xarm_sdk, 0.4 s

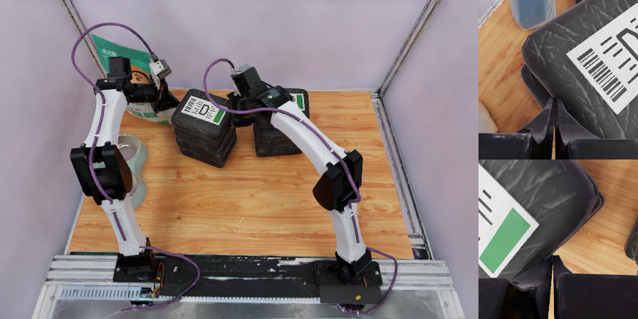R 413 50 213, 49 46 -74, 34 -88 -33, 0. L 482 228 230, 39 -82 -42, -88 -47 10, 0. Camera -156 6 947, 51 2 -86, 2 -100 -1
right.set_servo_cartesian([413.1, 49.9, 212.6, -156.0, -35.8, 6.6])
right.set_gripper_position(0)
left.set_servo_cartesian([482.4, 228.0, 229.7, 167.0, -64.5, -50.1])
left.set_gripper_position(0)

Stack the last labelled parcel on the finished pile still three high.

right.set_servo_cartesian([430.4, 74.2, 238.6, -149.1, -41.4, 2.0])
left.set_servo_cartesian([469.1, 211.0, 241.5, 151.1, -68.1, -41.1])
